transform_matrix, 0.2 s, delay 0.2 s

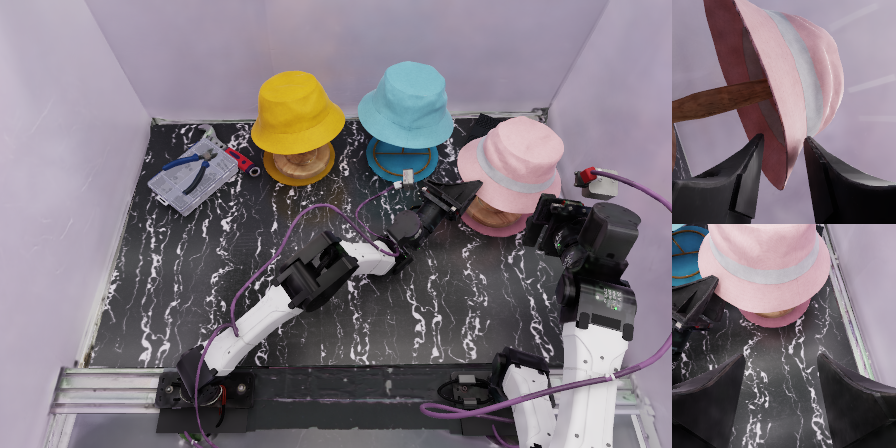R 243 -360 269, 89 -17 -43, -19 -98 -1, 64. L 406 -275 154, 68 -64 35, -27 23 94, 34. Camera -156 16 958, 50 2 -86, 0 -100 -2
right matrix: 0.423 -0.194 0.885 0.243 -0.095 -0.981 -0.170 -0.360 0.901 -0.012 -0.433 0.269; gripper: 0.064
left matrix: 0.680 -0.266 0.684 0.406 0.733 0.230 -0.640 -0.275 0.013 0.936 0.351 0.154; gripper: 0.034

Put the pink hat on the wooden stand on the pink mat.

right matrix: 0.423 -0.193 0.885 0.243 -0.094 -0.981 -0.169 -0.360 0.901 -0.012 -0.433 0.269
left matrix: 0.682 -0.205 0.702 0.405 0.729 0.118 -0.674 -0.274 0.056 0.972 0.230 0.123
